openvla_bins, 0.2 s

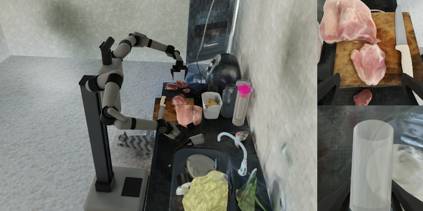R 187 215 1647, 68 38 63, 32 62 -72, 49. L 149 -200 2051, -6 97 -25, -100 -4 8, 80. Camera 1339, 0 -83 -56

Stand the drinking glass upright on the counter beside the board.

112 100 131 136 99 93 15 123 135 102 83 125 131 226
